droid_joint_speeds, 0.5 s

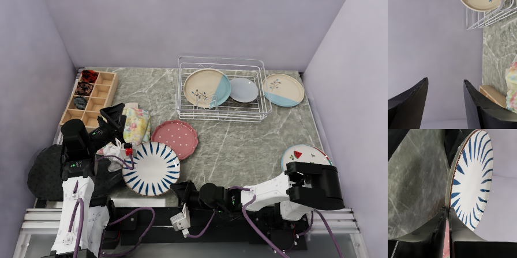R joints 83 89 25 41 5 -73, 88 81 103, 19 91 -37, 31 30 90, 7. L joints 10 40 30 -3 54 93, 282 240 277, 70 -70 -12, -17 0 -99, 50. Camera -187 50 964, 51 -4 -86, -1 -100 4

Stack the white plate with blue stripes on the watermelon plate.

[0.00, -0.22, 0.06, -0.53, 0.20, 0.12, 1.00, 0.00, 0.00, 0.00, 0.00, 0.00, 0.00, 0.43]
